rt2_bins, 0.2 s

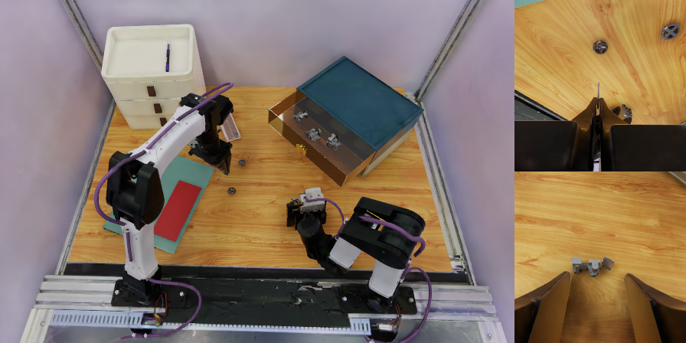R 268 -112 24, 95 16 -26, 17 -99 3, 61. L 327 120 125, 1 0 -100, 86 -51 1, 1. Camera -164 1 957, 51 2 -86, 3 -100 -1

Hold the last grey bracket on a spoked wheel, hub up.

0 131 128 125 129 128 128 69 128 128 128 128 128 128 255
